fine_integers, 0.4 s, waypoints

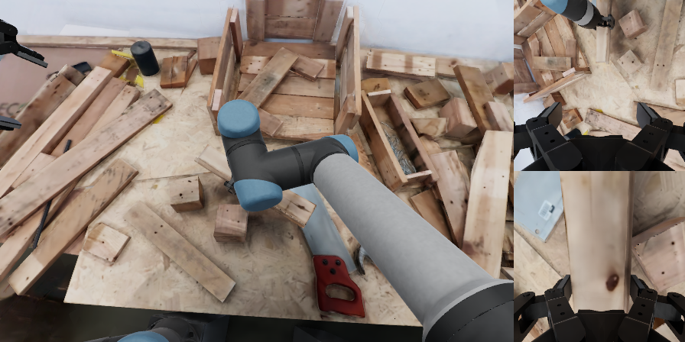R 438 114 123, 3 -1 -100, -91 42 -3, 64. L 348 387 521, 38 -27 -89, -83 34 -45, 85. Camera 142 37 817, 42 7 -90, 16 -99 0
43775,11362,12285,-16807,26308,-322,6354,34773,38724,52125,-15819,24220,-6604,8469

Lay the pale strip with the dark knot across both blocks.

36992,23506,10169,-17372,26011,-391,2366,34768,38725,52141,-15830,24212,-6615,8454
